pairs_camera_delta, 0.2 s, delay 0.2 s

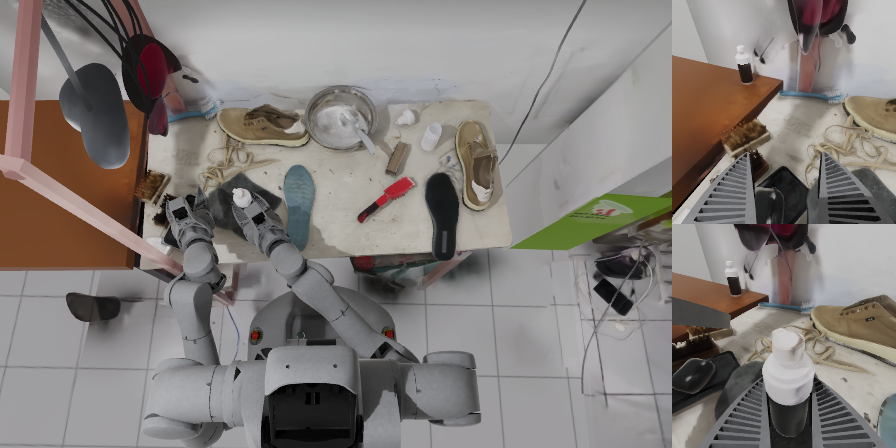R -263 -65 1290, -50 -52 69, 82 -55 17, 48. L -415 -72 1243, -38 -53 76, 89 -43 15, 79. Camera 1302, 1 -29 -96

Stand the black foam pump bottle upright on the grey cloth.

R: position x=-16 y=-2 z=+14 rotation rx=+0.5 ry=-0.9 rz=-0.4 grip=-44 | L: position x=+0 y=+0 z=+0 grip=+1
